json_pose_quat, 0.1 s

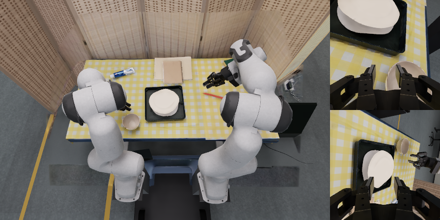R 471 -212 282, -15 75 -64, -13 63 77, 34. L 410 285 116, -8 -69 -72, -92 -22 32, 34. Camera -198 3 1233, 46 3 -89, 2 -100 -2
{"right": {"position": [0.471, -0.212, 0.282], "rotation": [0.042, 0.092, -0.901, -0.422], "gripper": 0.034}, "left": {"position": [0.410, 0.285, 0.116], "rotation": [0.330, 0.762, -0.529, 0.176], "gripper": 0.034}}

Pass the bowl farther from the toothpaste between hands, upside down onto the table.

{"right": {"position": [0.471, -0.213, 0.282]}, "left": {"position": [0.401, 0.294, 0.116], "rotation": [0.309, 0.734, -0.576, 0.184]}}
